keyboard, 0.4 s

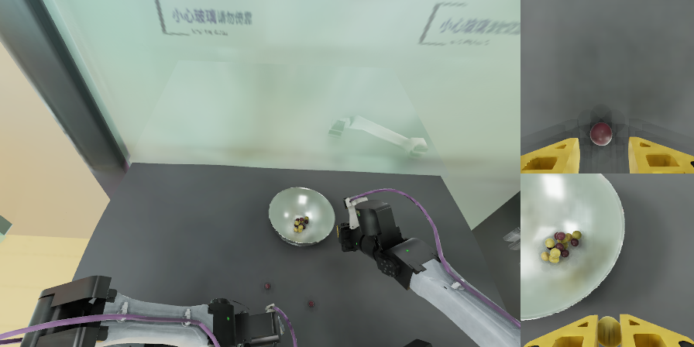R 244 654 372, -11 71 70, 98 -3 18, 7. L -16 795 125, 21 98 8, 42 -2 -91, 23. Camera 826, 1 76 65, 100 -2 0

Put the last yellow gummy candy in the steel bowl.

R> a57 f28 w68 k20 q7 l4 x5 L> a5 f9 s2 j1
